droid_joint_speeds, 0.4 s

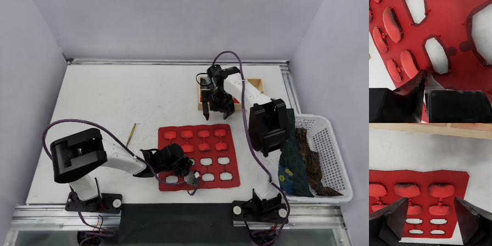R joints 23 119 98 -61 2 16, 365 -141 77, 15 4 -99, 13 -99 -2, 65. L joints -65 96 34 18 -5 60, 198 -15 17, 38 -60 -70, -70 31 -65, 0. Camera -184 -25 944, 51 1 -86, 5 -100 1

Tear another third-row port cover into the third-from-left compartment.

[0.32, 0.04, -0.08, -0.02, -0.03, 0.29, 0.20, 0.00, 0.00, 0.00, -0.02, -0.01, 0.00, 1.00]
